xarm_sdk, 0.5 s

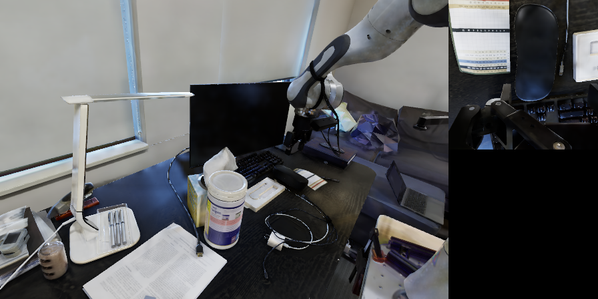R 490 -334 145, 3 1 -100, 25 97 2, 84. Camera 236 543 564, 51 -73 -45, -79 -61 9
arm.set_servo_cartesian([490.1, -333.7, 145.2, 179.1, 1.5, 165.7])
arm.set_gripper_position(805)

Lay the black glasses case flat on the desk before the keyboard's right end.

arm.set_servo_cartesian([483.8, -330.6, 159.4, 180.1, 0.1, 165.0])
arm.set_gripper_position(798)
